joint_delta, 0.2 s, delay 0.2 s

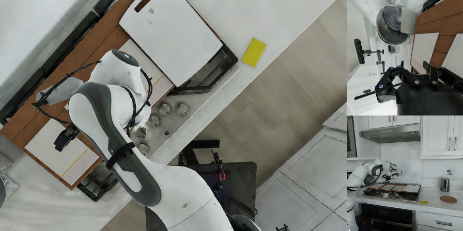R joints 7 35 23 -83 50 89 147, 463 468 160, -65 67 -37, 31 -21 -93, 66. Camera 620 157 759, -16 -4 -99, -5 -100 4

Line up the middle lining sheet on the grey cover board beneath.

R487538497584427456332506
